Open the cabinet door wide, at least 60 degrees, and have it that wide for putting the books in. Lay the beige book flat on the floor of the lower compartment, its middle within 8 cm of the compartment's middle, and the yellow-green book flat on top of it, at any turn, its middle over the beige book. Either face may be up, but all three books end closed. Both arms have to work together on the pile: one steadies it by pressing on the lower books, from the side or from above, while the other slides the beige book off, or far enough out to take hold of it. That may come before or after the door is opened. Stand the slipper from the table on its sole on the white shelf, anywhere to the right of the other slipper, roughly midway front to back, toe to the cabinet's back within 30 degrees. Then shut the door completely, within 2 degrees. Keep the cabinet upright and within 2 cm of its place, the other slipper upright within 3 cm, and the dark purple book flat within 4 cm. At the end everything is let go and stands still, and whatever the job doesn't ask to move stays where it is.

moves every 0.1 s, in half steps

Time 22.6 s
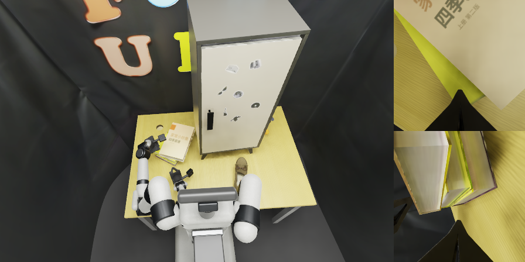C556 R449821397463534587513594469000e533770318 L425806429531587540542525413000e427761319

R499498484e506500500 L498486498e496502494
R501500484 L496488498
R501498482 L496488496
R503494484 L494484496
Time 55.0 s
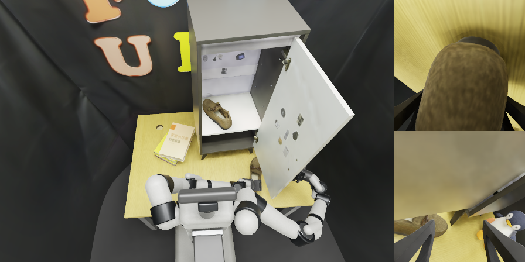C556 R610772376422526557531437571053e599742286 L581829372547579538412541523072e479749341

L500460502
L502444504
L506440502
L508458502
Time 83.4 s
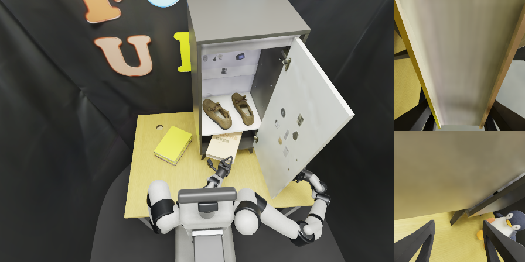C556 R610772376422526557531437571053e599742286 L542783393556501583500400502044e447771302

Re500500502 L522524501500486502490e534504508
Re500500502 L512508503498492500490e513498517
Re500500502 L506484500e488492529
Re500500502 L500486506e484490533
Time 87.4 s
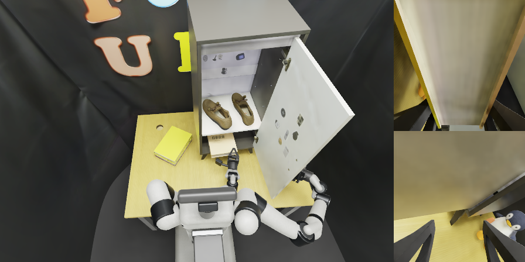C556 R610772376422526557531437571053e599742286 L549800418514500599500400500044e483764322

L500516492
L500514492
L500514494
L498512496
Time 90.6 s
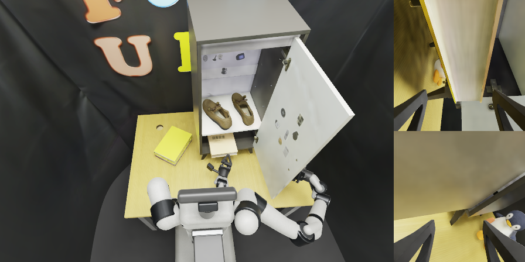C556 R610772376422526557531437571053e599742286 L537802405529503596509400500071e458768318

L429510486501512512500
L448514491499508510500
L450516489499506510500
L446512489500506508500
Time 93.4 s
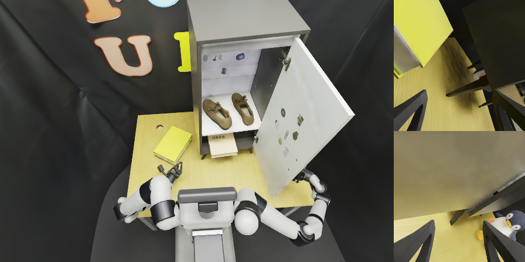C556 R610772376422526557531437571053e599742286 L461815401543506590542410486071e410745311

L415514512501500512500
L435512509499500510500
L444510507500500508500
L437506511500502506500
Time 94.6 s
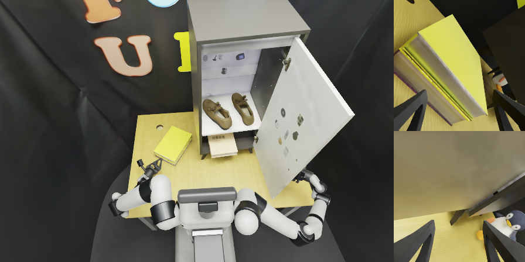C556 R610772376422526557531437571053e599742286 L425818410544513589556419483071e406738315

L429496526499502510500
L447490525502500508500
L475496527500500504500
L487502527498502504500
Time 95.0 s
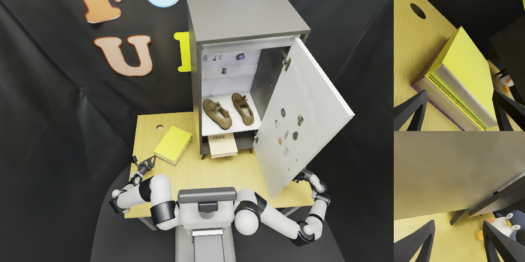C556 R610772376422526557531437571053e599742286 L415817415544515588561422483071e406737318

L483500527
L481494527502500504500
L485498521
L491502514
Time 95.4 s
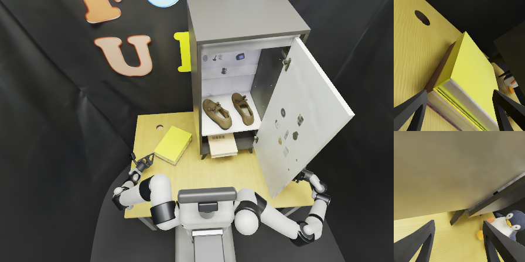C556 R610772376422526557531437571053e599742286 L412816419544516588562424483071e409738322

L493500514498502500500
L489498513500502502500
L487496515
L491500514500500502500
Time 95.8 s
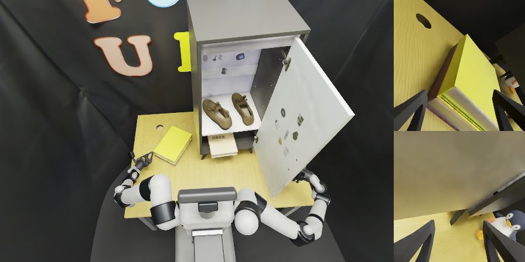C556 R611772376422526557531437571053e599742286 L410816421545517588563425482071e410739324

L498502508
hold
hold
hold
hold
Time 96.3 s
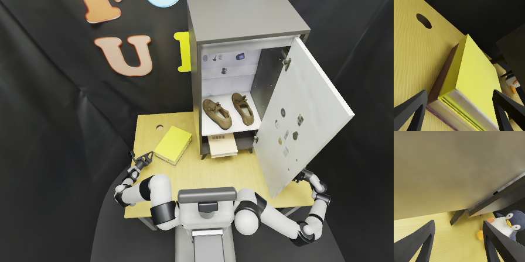C556 R611772376422526557531437571053e599742286 L410816422545517588564425482071e411739325

hold
hold
hold
L517504523
L534510546
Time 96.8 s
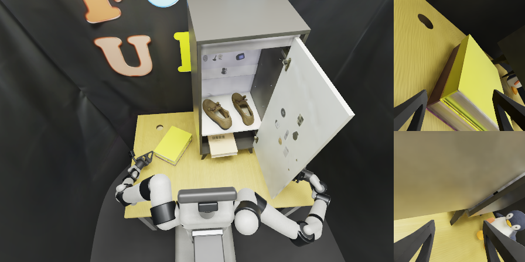C556 R611772376422526557531437571053e599742286 L410817424544518588564425483071e412740327

L555508551
L564508541
L554508511
L545508488
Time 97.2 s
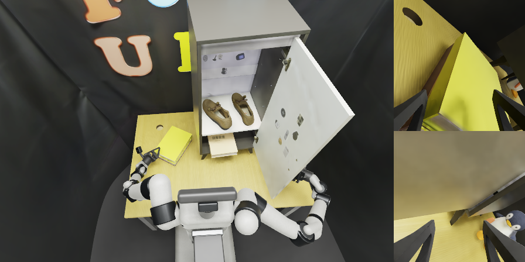C556 R611772376422526557531437571053e599742286 L420818431545517588563424483071e417742331

L547502474
L552504469e476506457
L556504467e480508459
L556506465
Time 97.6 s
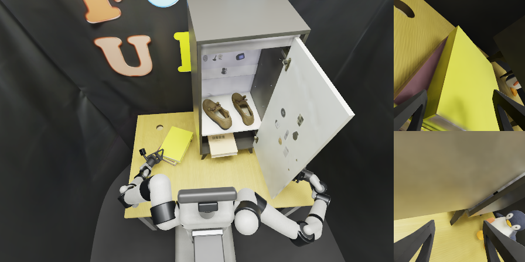C556 R611772376422526557531437571053e599742286 L427818427543517588564425483071e413742325

L539508474
L523506485
L496498468
L481490445
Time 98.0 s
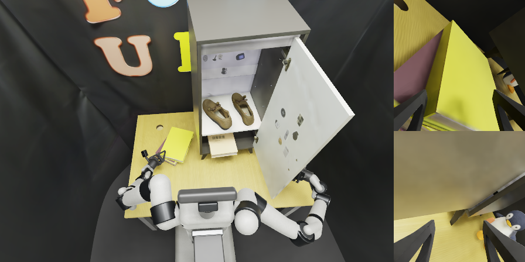C556 R611772376422526557531437571053e599742286 L430817422545517588563425482071e410741321

L473490441
L465494438498500496500
L471492434501500490500
L476498433499502490500
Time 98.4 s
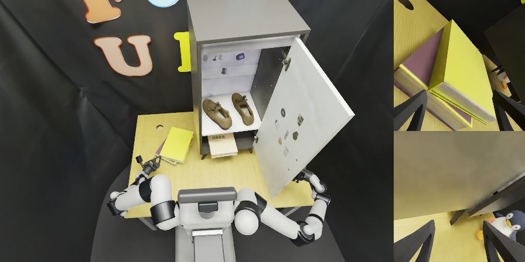C556 R611772376422526557531437571053e599742286 L424815411546515587560422482071e405737315

L499516438497504480500
L523524449496506468500e503526472
L548530456492506460500e511536479
L558532459488506459500
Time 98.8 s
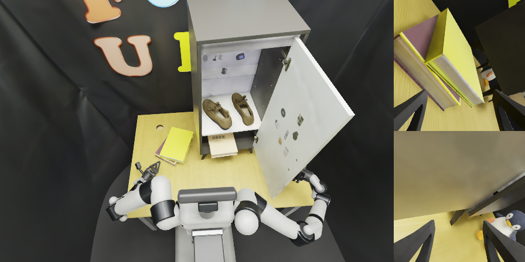C556 R611772376422526557531437571053e599742286 L425817404551508586546413481071e404739310

L568524466486506461500
L562516471484504463500
L569508478484502463500
L573502484484500465500
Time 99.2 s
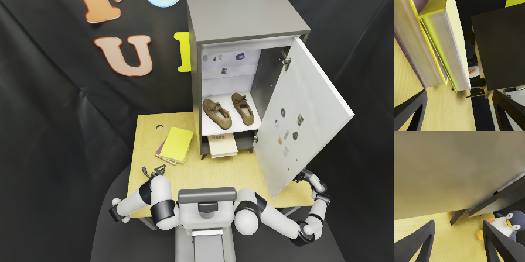C556 R611772376422526557531437571053e599742286 L438821398555503584519402491071e406742310

L563498489489502475500
L550500503493502484500e511520489
L540502510493500488500e513522491
L546500510495500488500
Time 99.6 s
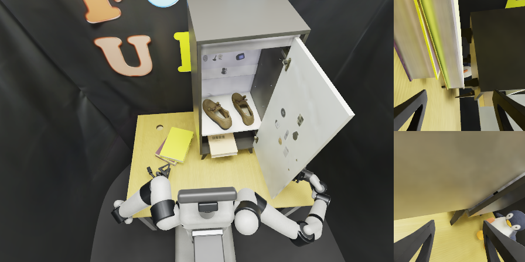C556 R611772376422526557531437571053e599742286 L444821399555502584509401496071e408745309

L544500506495502490500
L532502506496500492500
L526500505496500494500
L524500505496500494500
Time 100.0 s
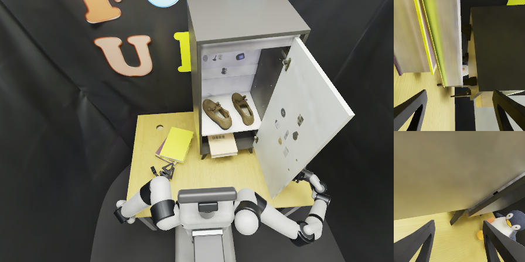C556 R611772376422526557531437571053e599742286 L450821401555501583504400498071e410747309

L520502503496500496500
L520500505496500494500
L520500505496500494500e508514492
L516500503e507512490
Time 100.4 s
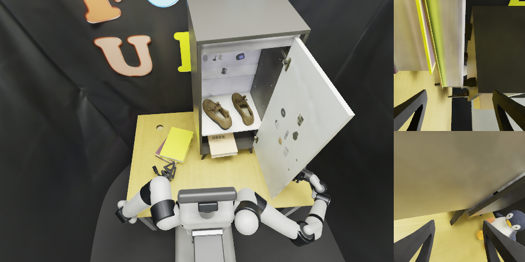C556 R611772376422526557531437571053e599742286 L453821402555501583501400500071e411749309

L508500498
L514500493
L514500495
L514500495
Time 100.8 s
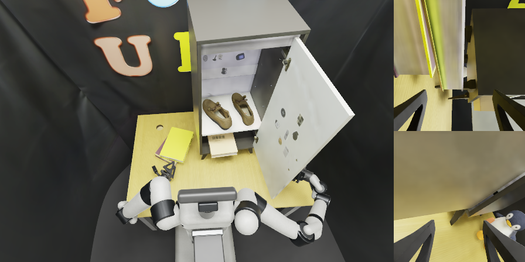C556 R611772376422526557531437571053e599742286 L452821402554501584501400500071e411749309

L514500495
L510500497
L506500498
hold
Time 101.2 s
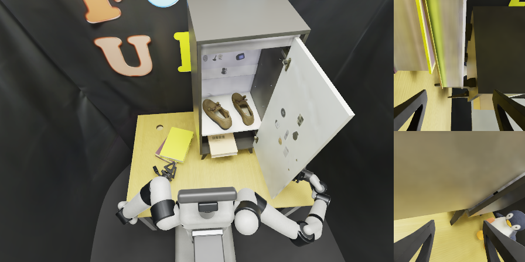C556 R611772376422526557531437571053e599742286 L453821402555501584500400500071e412750309

hold
hold
hold
L515500521500498500508
L526498539500496500508
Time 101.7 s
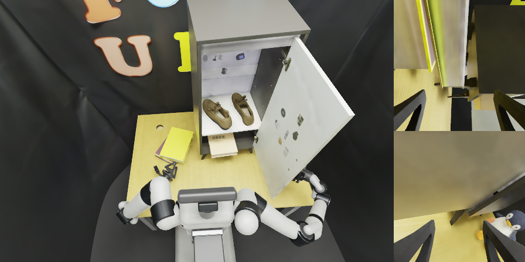C556 R611772376422526557531437571053e599742286 L457821403555501584499400501076e412750309

L524498541502496500505
L508498538
L500506532500496504500
L496504532500496504500
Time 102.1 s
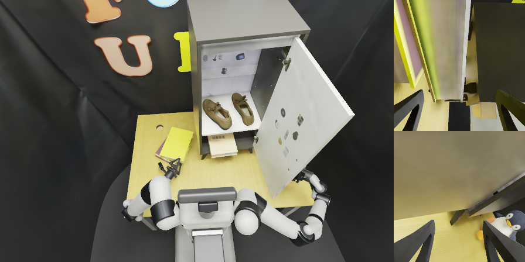C556 R611772376422526557531437571053e599742286 L462821409554500584498400501078e416753312

L499502524
L493504520e510508505
L491506518e510508503
L495506516
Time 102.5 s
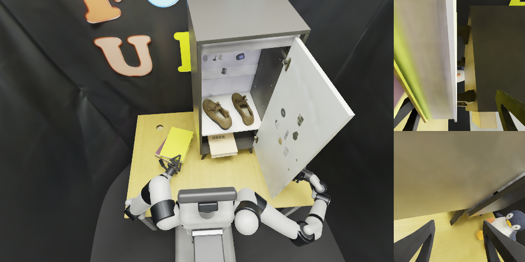C556 R611772376422526557531437571053e599742286 L463819414554499584499400499078e418755314

L500512508
L497508512
L495506514
L493504512
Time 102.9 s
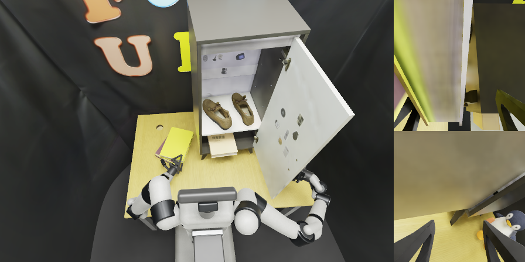C556 R611772376422526557531437571053e599742286 L465820415554499584499400500078e420756315

L490504507
L486506503
L486506503
L486508503
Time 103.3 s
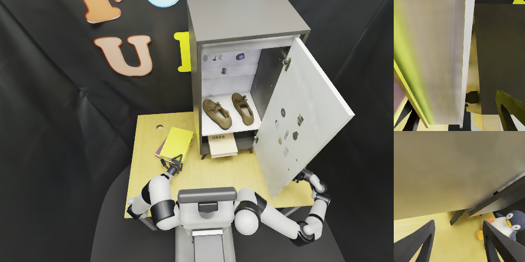C556 R611772376422526557531437571053e599742286 L464821415554500584499400500078e420756315

L490504503
L494500504
L496498504
L496500502
L496498504
L496500502
L496500502
L496498502
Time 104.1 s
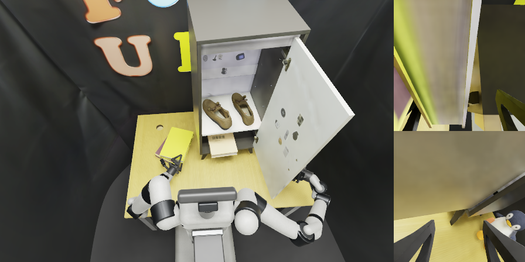C556 R611772376422526557531437571053e599742286 L464821415554500584499400501078e420756316

L498498502500498500460
L498500500500500500460
L500498500500500500460
L502494500502500500460
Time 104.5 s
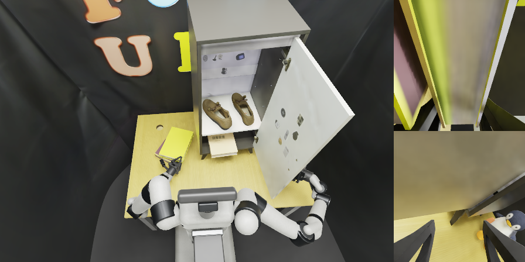C556 R611772376422526557531437571053e599742286 L463822415553502584500400502035e420756316

L504494500502500500465
L506494502502500498466
L506492502502500498466
L506494502
L504494502
L504494502
L504494500
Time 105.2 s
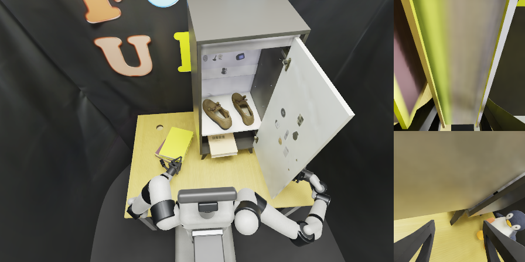C556 R611772376422526557531437571053e599742286 L463823415553502585501400502035e420756315

L500482496
L496470494
L490462493
L484460497
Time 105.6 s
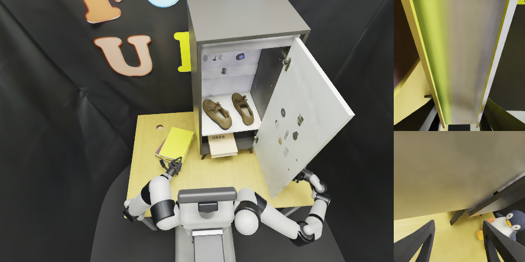C556 R611772376422526557531437571053e599742286 L463818412554502584500400502035e417754312

L490472499
L496486502
L502494504
L502492506
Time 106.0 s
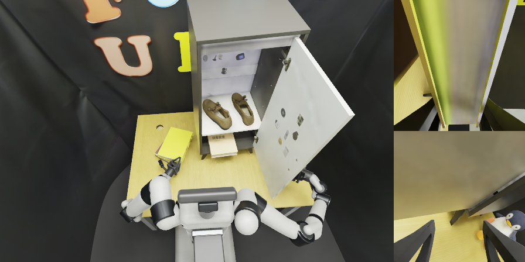C556 R611772376422526557531437571053e599742286 L462817411553503584500400503035e415752311

L499488510
L499488510
L499490510
L500490508
L500492506
